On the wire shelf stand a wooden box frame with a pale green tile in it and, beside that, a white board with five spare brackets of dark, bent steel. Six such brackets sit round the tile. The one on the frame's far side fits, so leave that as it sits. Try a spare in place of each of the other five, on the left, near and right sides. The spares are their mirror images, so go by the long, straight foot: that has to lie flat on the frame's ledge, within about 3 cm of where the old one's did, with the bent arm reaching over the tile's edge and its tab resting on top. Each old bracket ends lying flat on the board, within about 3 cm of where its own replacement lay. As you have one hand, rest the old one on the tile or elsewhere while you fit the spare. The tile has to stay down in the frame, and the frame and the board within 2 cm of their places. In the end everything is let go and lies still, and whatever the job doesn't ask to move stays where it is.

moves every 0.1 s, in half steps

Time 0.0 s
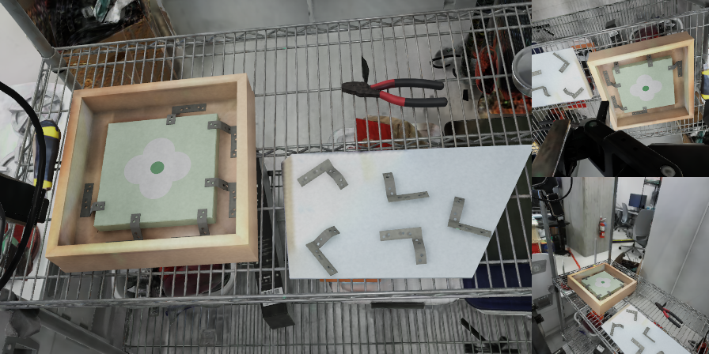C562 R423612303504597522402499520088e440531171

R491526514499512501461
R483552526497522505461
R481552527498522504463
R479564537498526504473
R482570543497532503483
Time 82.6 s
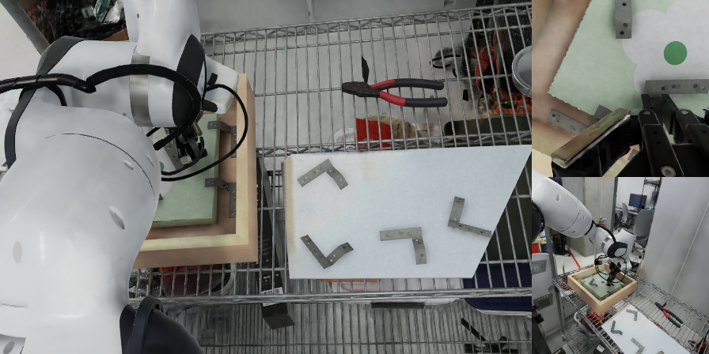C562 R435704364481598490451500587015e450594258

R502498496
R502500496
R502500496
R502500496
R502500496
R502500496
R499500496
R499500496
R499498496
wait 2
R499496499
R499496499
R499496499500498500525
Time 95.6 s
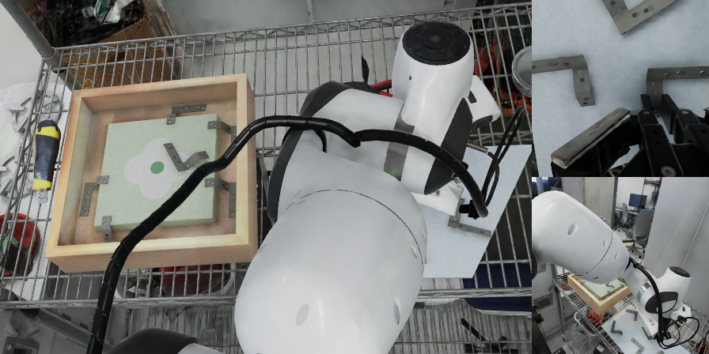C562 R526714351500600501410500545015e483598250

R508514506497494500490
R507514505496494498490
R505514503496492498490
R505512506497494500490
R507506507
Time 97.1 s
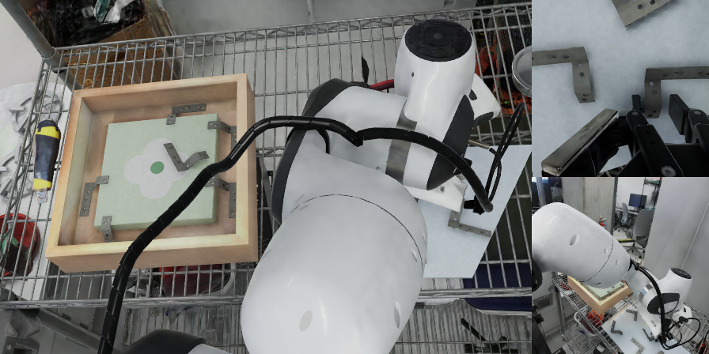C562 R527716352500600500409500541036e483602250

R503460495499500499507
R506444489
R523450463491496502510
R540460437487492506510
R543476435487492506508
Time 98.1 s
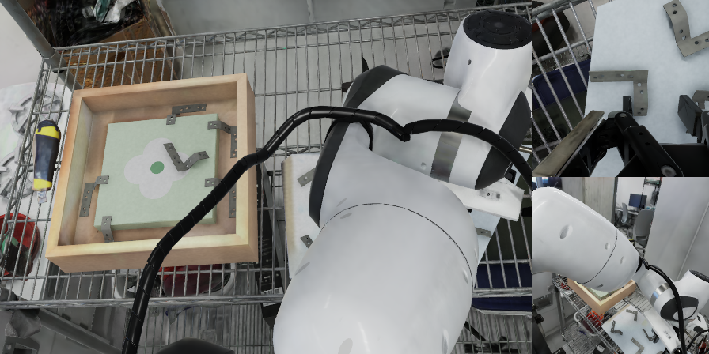C562 R538710339496599489406500535049e487599247

R514518485
R509524492
R507526493
R507520496
R510518499
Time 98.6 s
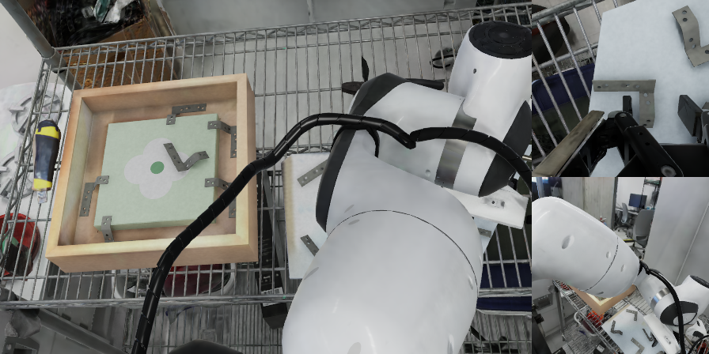C562 R538713338495599488406500534049e488601247

R510516502
R510518502
R510514502
R510510502
R510506502
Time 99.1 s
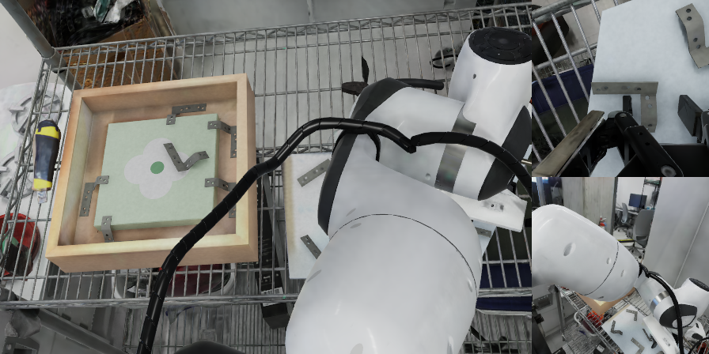C562 R538716337495599488406499534049e488603247

R510504502
R510502502
R508502500
R507502502
R504502502
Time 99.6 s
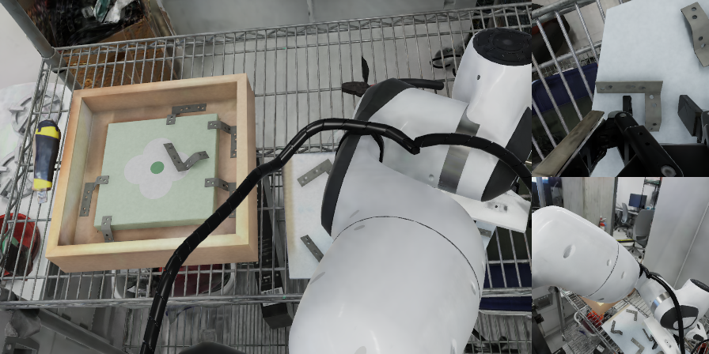C562 R539716337495599488406499534049e489603247

R501502504
R498502504
R498502504
hold
hold
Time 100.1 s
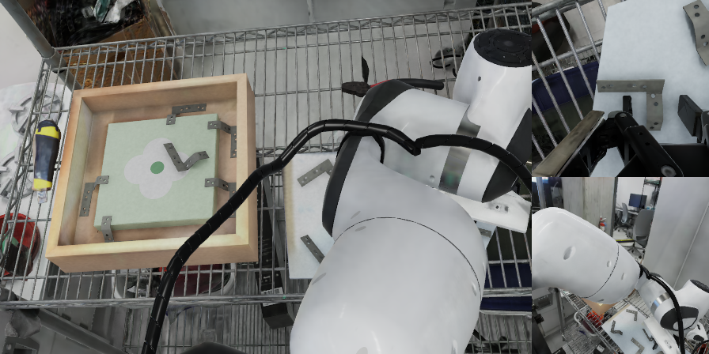C562 R539716338495599489406499534049e489604247

hold
hold
R497500500500500500460
R497500500500500500460
R497500500500500500460
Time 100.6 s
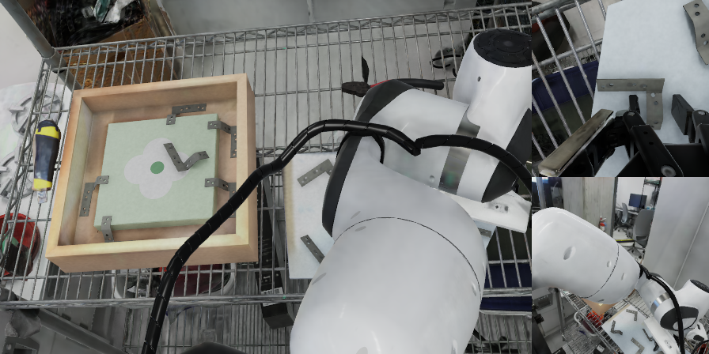C562 R539716338495599489406499534033e489604247

R497500500500500500463
R499490499500500500472
R499478499500500500481
R499460499499500501485
R497444497499500501485
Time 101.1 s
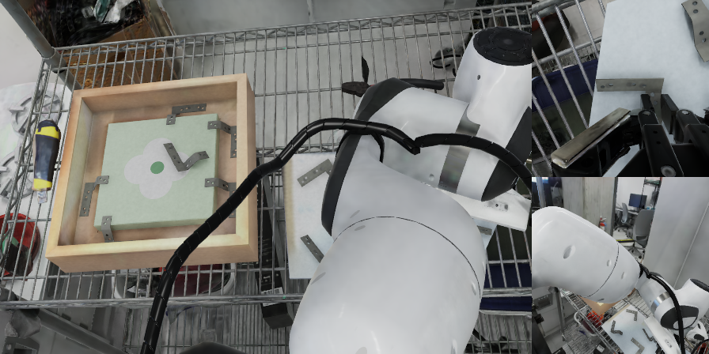C562 R540715339496599490406500533015e489603247

R498448494497500500485
R495460488
R491474481494500502490
R489484478493500504490
R487486477493500504490
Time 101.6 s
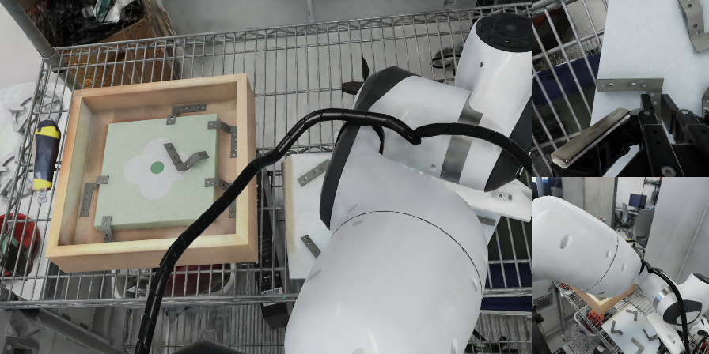C562 R540711340496599490406500533015e488601247

R491486481494500502490
R494488487
R498490491
R500496494
hold
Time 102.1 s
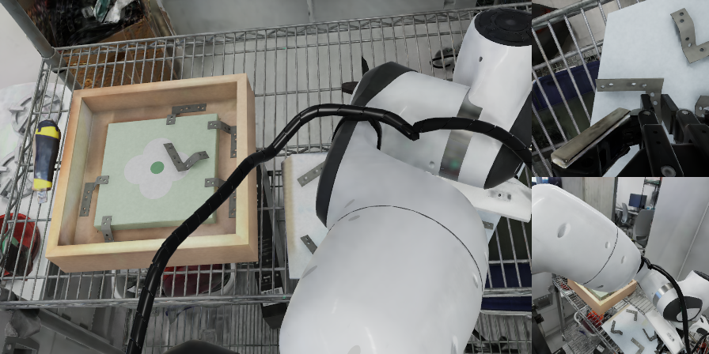C562 R539709338495599488406500533015e488598246

R503504500
R504504502
R505504503
R504502504
R504502504
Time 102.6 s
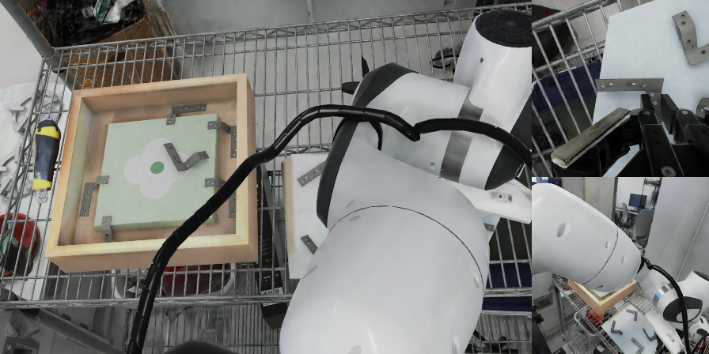C562 R539709337495599488406500533015e488597246

R501502504
R501502504
R501502504
R501502504
R501502504
R501502504
R501502504
R501502504
R501502504
R501502504
R473496505503498500490
R443488505506496500490
R421484501506494500490
R400474493506492500490
R390464485506492500490
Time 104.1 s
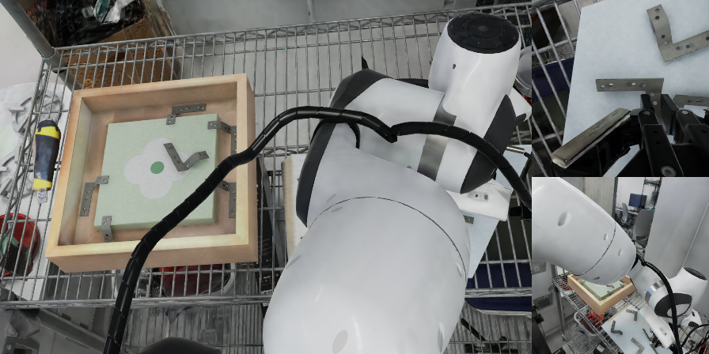C562 R530709341496600493405498530015e486592246

R387460478504492499490
R408464472501494499490
R410464468501494499490
R407466468504494499490
R398466470506494498490
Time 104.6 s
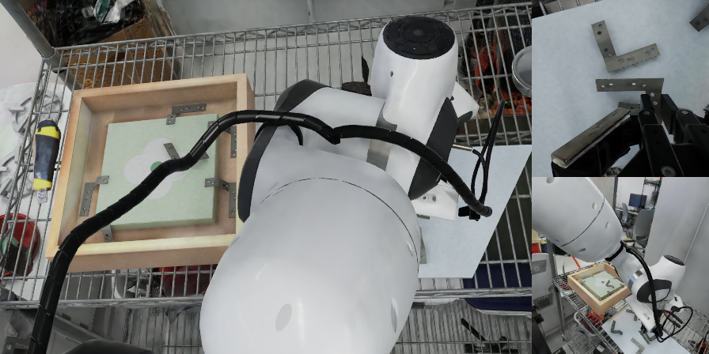C562 R514704341496600497403497525015e481580245

R412468471503494497490
R411466472503494497490
R409466473504494496490
R402464474506492498490
R416470475504494496490
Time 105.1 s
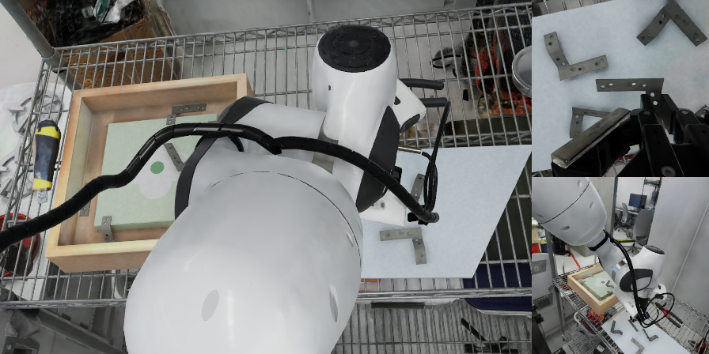C562 R499701341496600501402496521015e476572242

R414468475504492496490
R412466476504492496490
R404464476506492495490
R421468477503494495490
R419470475505492493490
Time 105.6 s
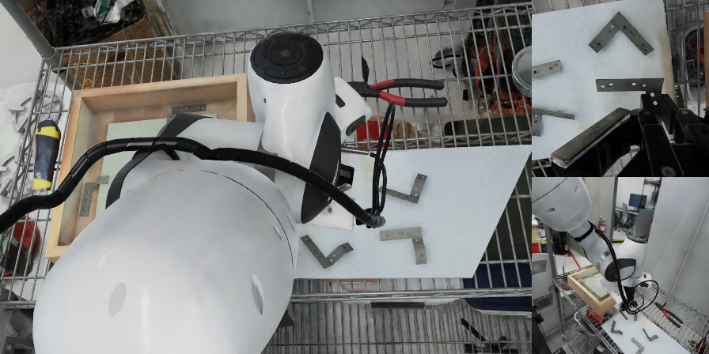C562 R483697341496600505401495516015e470565240

R416470478506492495490
R408470478506490495490
R423472477505492493490
R422476478505492493490
R418480480506492492490
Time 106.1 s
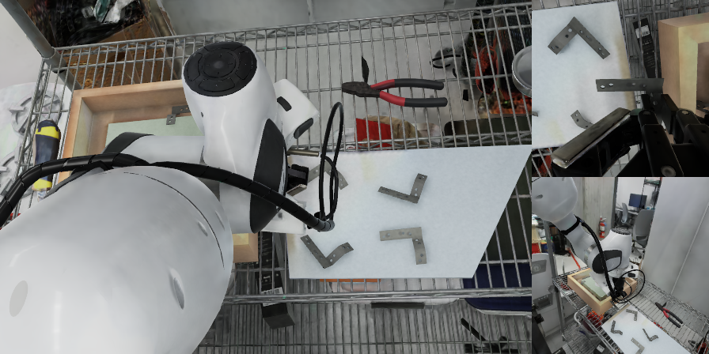C562 R469694340496600508401495512015e464560239

R408482480507490493490
R422484481506492495490
R419486481506492495490
R419486481507492493490
R409488482507490493490
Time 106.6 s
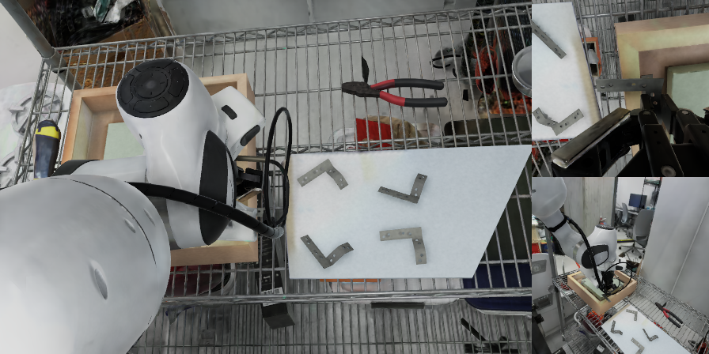C562 R453693340497599513400496507015e458558238

R425488481505492493490
R422496481505492493490
R423504483507492493490
R419512484509492492490
R437510484506494492490
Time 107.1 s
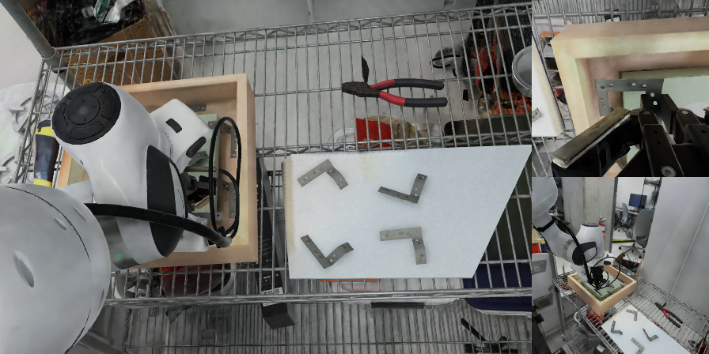C562 R437695339498599516400497502015e452558239

R450524480505494493490
R464532481503496495490
R471540480504496496490
R477538483504496496490
R484536485
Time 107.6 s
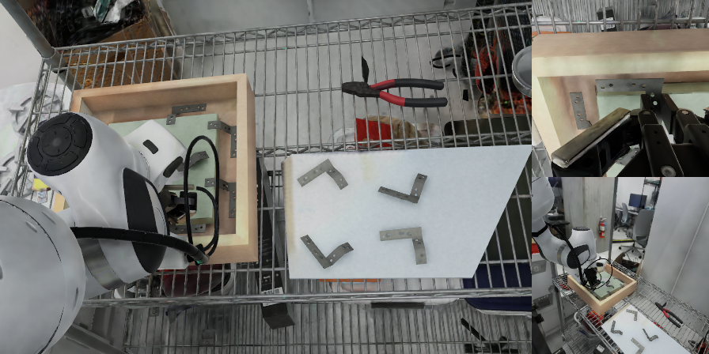C562 R431700337498598518400498500015e448559241

R491530487
R494526490
R495522488
R494518490
R493518493
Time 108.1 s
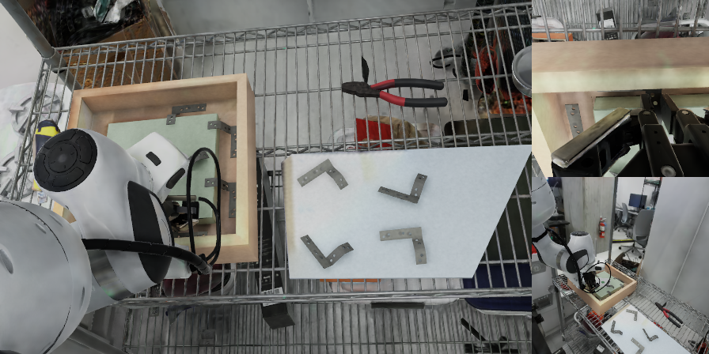C562 R431705336499598519400499500015e447562243

R493518495
R493518495
R493514498
R493510498
R493506501
